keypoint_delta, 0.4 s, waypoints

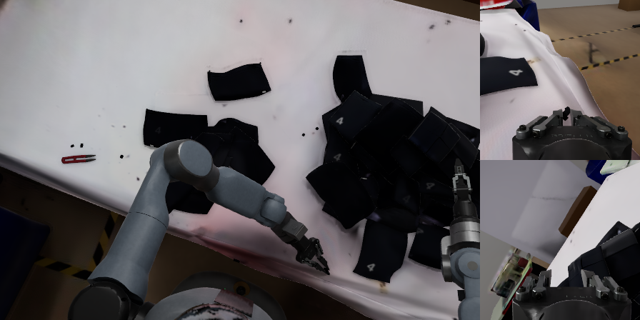R 586 926 310, 24 30 92, 43 82 -38, 45. L 276 1220 60, 64 54 -55, -65 0 -76, 13. Camera 1228, 0 94 34, 100 0 0

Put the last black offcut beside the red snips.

R500500500498496502502503498 L477427510504499505496499496
